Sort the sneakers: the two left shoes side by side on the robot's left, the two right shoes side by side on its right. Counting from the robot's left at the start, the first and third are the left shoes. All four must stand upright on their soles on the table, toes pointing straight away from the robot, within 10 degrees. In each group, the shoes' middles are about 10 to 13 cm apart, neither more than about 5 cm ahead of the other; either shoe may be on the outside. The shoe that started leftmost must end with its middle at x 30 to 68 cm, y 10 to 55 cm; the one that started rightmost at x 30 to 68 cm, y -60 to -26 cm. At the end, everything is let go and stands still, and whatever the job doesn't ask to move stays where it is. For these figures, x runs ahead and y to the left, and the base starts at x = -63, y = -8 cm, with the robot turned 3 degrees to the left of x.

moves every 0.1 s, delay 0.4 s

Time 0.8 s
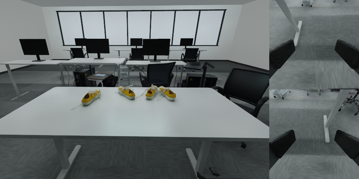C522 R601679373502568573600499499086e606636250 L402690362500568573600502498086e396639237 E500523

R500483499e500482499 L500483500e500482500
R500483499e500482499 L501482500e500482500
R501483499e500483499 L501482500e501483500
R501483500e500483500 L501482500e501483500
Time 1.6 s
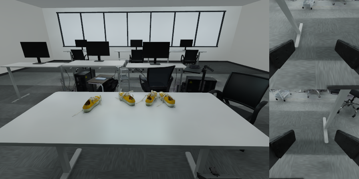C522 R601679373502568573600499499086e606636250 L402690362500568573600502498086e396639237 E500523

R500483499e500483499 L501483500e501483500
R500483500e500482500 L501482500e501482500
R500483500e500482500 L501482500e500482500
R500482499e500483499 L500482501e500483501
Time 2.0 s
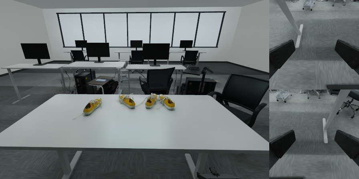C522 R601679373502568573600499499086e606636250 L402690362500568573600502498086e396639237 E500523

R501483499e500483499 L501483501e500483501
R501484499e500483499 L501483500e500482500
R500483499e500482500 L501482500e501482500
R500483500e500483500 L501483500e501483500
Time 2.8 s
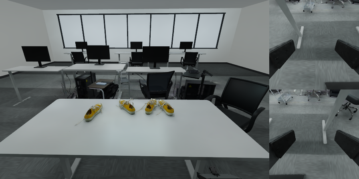C522 R601679373502568573600499499086e606637250 L402690362500568573600502498086e396640237 E500523

Re500500500 Le500500500
hold
hold
hold
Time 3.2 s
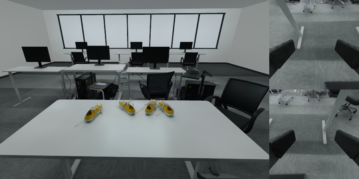C522 R601679373501568573600499499086e606636250 L402690362500568573600502499086e396639238 E500523

hold
R500497494499500500500 L500494501499498500500
R500494488497500500500 L500488502498497500500
R498479486494500501500e520494506 L499475503496494499500
R498465485492500501500e527490517 L498464504494491498500
R498449491490499499500 L498450506493487498500
R496438497489499500500 L498441507491484498500
R494433497491499500500e513471555 L497437513492483498500e514480565
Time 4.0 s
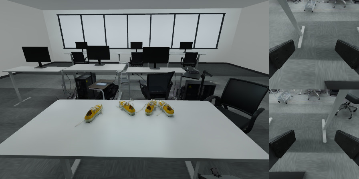C522 R601677370501571570600500499086e607636251 L401686362497570571600502502086e398639241 E500523

R493434493492500500500e514465553 L497436519494482498500e508470570
R496442491494499500500 L496441532498481501500
R495449491496499500500 L496447542501480502500
R496466494 L496454546504480503500e504453554
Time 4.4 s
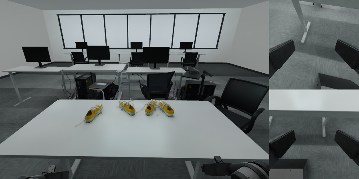C522 R599654366500581559600500499086e613629266 L400665365486579560597500523086e407635258 E500523

R497480497499500500500e507484514 L497457549506480503500e499449549
R499491498e511488507 L496464541504485503500
R501497500 L497470532504488503500
L499481521503492502500
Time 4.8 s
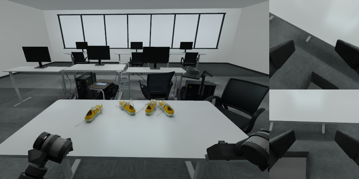C522 R597631362500586552600499500086e616617283 L398641379468580551586501552086e413619285 E500523

L500488513501496501500e494477513
L499494506e492487508
Re505497500 L498498501
Re505497500 L500500500
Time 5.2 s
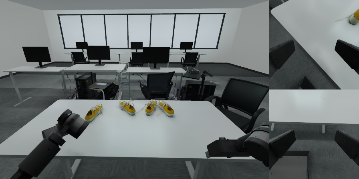C522 R597628361500586551600500500086e618613286 L396628395453575547571501570086e414601301 E500523

hold
hold
hold
hold
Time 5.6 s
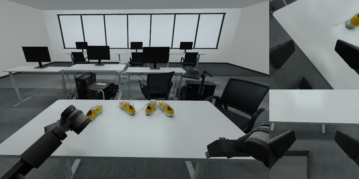C522 R597628361500586551600500500086e619613286 L397626398452575546570501572086e413595304 E500523

B505497495
B509495491
B513493487
B516491486
B517490484
B517490484
B517490484
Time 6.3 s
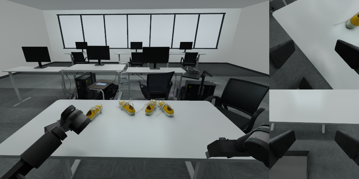C522 R597628361500586551600500500086e619613286 L397626398452575546570501572086e413595304 E500523

B517490484
B517490484
B518490484
B518490484
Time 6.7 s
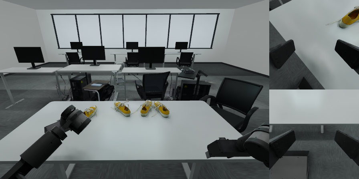C522 R597628361500586551600500500086e619613286 L397626398452575546570501572086e413595304 E500523

B518490484
B517490483
B517490484
B517490484
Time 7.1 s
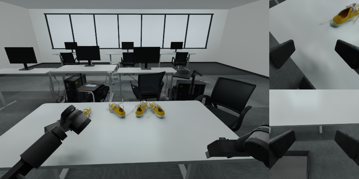C522 R597628361500586551600500500086e619613286 L397626398452575546570501572086e413595304 E500523

B517490484
B518490484
B518490484
B518490484
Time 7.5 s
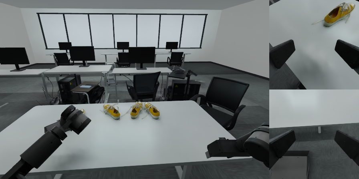C522 R597628361500586551600500500086e619613286 L397626398452575546570501572086e413595304 E500523

B517490483
B517490483
B517490483
B517490484
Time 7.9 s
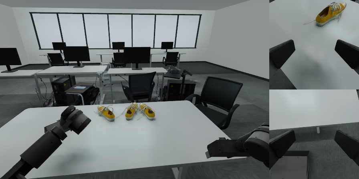C522 R597628361500586551600500500086e619613286 L397626398452575546570501572086e413595304 E500523

B517490484
B517491484
B518491484
B518491484
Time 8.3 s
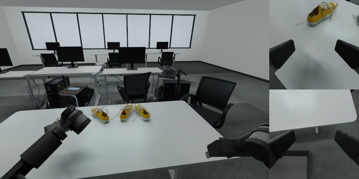C522 R597628361500586551600500500086e619613286 L397626398452575546570501572086e413595304 E500523

B518490484
B518490484
B517490484
B517490483
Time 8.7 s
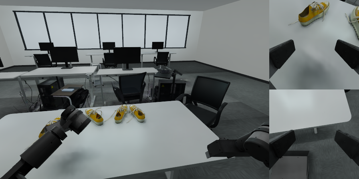C522 R597628361500586551600500500086e619613286 L397626398452575546570501572086e413595304 E500523

B517490483
B517490484
B518490484
B518490484
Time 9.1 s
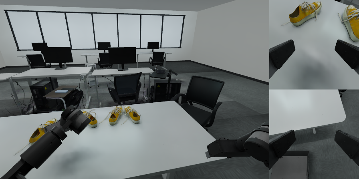C522 R597628361500586551600500500086e619613286 L397626398452575546570501572086e413595304 E500523

B518491484
B518491484
B517491483
B517490483
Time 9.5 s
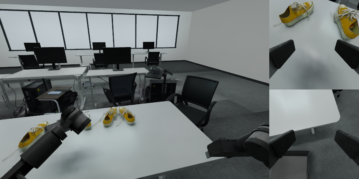C522 R597628361500586551600500500086e619613286 L397626398452575546570501572086e413595304 E500523

B517490484
B518490484
B518490484
B518491484
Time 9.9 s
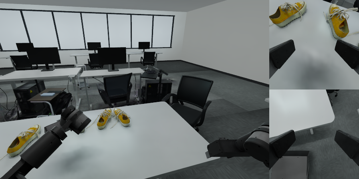C522 R597628361500586551600500500086e619613286 L397626398452575546570501572086e413595304 E500523

B518491484
B517491484
B517490484
B517490483
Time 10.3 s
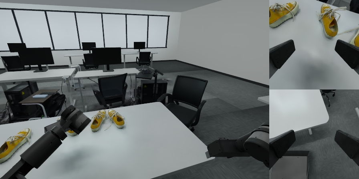C522 R597628361500586551600500500086e619613286 L397626398452575546570501572086e413595304 E500523

B518490483
B518490484
B518491484
B518491484
